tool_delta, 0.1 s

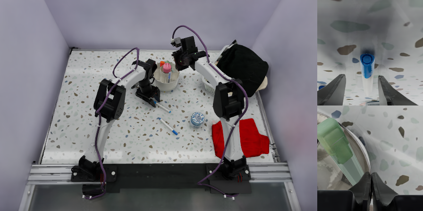R 124 850 700, -32 74 59, 88 0 48, 3. L 6 925 512, 20 97 -14, 58 0 82, 33. Camera 945, 2 88 47, 100 -3 0

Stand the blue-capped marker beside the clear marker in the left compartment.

R500500500500500500497 L504503510501499500501
